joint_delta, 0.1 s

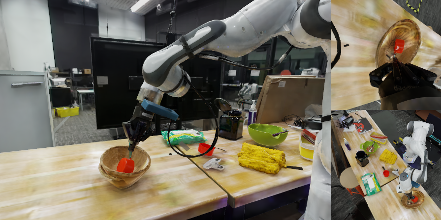R joints 18 3 13 -122 28 133 12, 481 359 104, -1 40 -92, -1 92 40, 3. Camera -55 590 352, 80 -57 -19, -58 -82 1

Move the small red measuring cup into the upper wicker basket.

R501502498503499498500498
